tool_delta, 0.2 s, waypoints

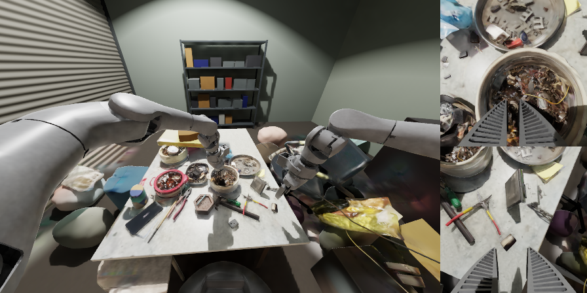R 299 525 393, -6 98 17, 87 -3 49, 52. L -1 590 592, 14 96 26, 66 10 -74, 18. Base. Camera 665, 0 54 84, 100 0 0

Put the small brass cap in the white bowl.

R500500500500501500499 L497500514501499500513 B499500500
